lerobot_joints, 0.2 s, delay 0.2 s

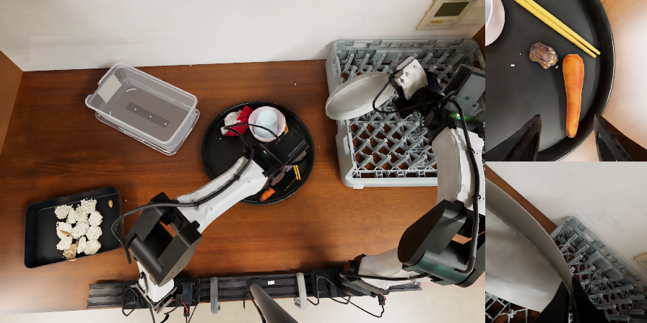R joints -26 96 78 -18 -34 -54, 467 -371 269, 85 21 -48, 45 -76 46, 3. L joints -49 110 83 -44 -3 -2, 289 -74 110, 24 -22 -95, -72 -69 -3, 47. Camera 26 34 897, 36 -2 -93, -5 -100 0
{"right_j1.pos": -25.9, "right_j2.pos": 96.1, "right_j3.pos": 78.0, "right_j4.pos": -18.2, "right_j5.pos": -34.5, "right_j6.pos": -53.9, "right_grip.pos": 4, "left_j1.pos": -48.7, "left_j2.pos": 109.5, "left_j3.pos": 82.8, "left_j4.pos": -44.3, "left_j5.pos": -3.4, "left_j6.pos": -2.2, "left_grip.pos": 50}

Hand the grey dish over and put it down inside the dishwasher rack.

{"right_j1.pos": -40.8, "right_j2.pos": 105.5, "right_j3.pos": 86.5, "right_j4.pos": -12.6, "right_j5.pos": -42.0, "right_j6.pos": -64.8, "right_grip.pos": 0, "left_j1.pos": -49.2, "left_j2.pos": 111.0, "left_j3.pos": 83.3, "left_j4.pos": -44.7, "left_j5.pos": -2.4, "left_j6.pos": -2.6, "left_grip.pos": 51}
